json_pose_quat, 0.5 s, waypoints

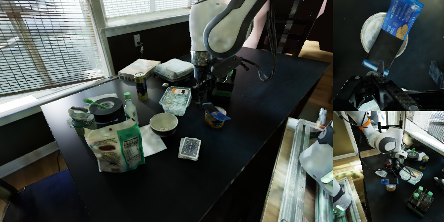R 415 -22 115, -9 -6 -99, 8 99 -6, 70. Camera 192 502 480, 51 -63 -59, -79 -61 -4
{"arm": {"position": [0.415, -0.022, 0.115], "rotation": [0.045, -0.043, -0.998, 0.030], "gripper": 0.070}}

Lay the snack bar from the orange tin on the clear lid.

{"arm": {"position": [0.370, -0.044, 0.147], "rotation": [0.001, -0.270, -0.963, -0.002]}}
